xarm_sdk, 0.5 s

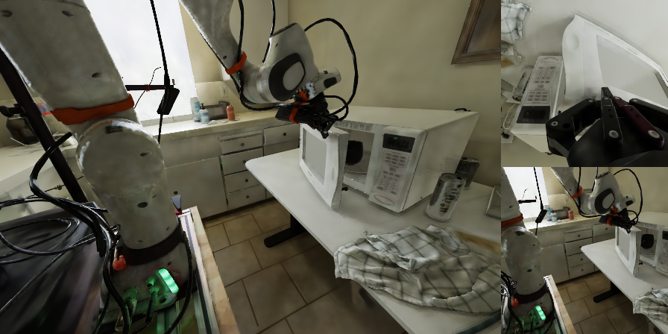R 573 56 295, 53 5 -85, -10 99 -1, 0. Camera 92 -385 469, 35 84 -41, 90 -43 -9
arm.set_servo_cartesian([573.4, 56.1, 294.8, -179.6, 32.1, -174.0])
arm.set_gripper_position(1)

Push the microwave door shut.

arm.set_servo_cartesian([672.6, -13.9, 285.9, -179.8, 41.0, -181.1])
arm.set_gripper_position(0)
